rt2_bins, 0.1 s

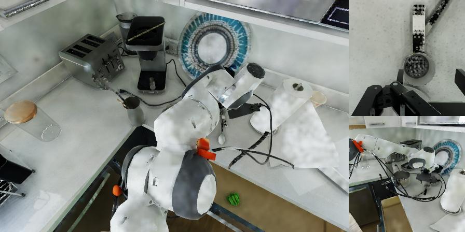R 700 -269 64, 22 10 -97, -34 94 2, 73. Camera 175 -42 763, 56 3 -83, 4 -100 0

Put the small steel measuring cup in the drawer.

0 128 128 125 128 128 128 43
